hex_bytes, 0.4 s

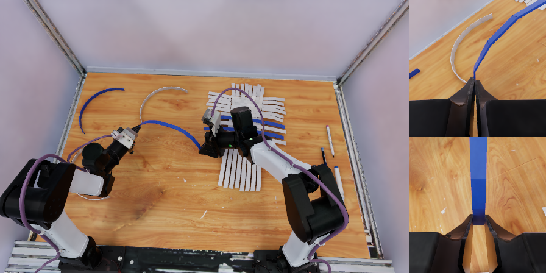R -10 778 304, -87 46 15, 33 33 88, 14. L -243 768 381, 52 7 85, 78 36 -51, 1. Camera 855, 0 91 41, 100 0 0

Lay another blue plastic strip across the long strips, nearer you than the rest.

6A88CA5D87F54AC779FFF84385E86F8387BCB48FFF
